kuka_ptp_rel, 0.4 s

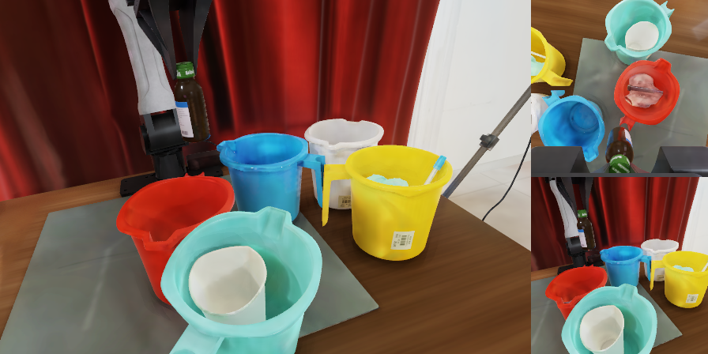R joints 10 76 92 -85 -1 0, 217 41 246, 34 8 -94, 19 -98 -1, 19. Camera 654 5 310, -86 25 -45, 31 95 -7

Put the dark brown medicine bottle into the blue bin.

PTP_REL {A1 11.79, A2 2.19, A3 0.73, A4 1.37, A5 1.84, A6 4.73}
GRIP(0.0)
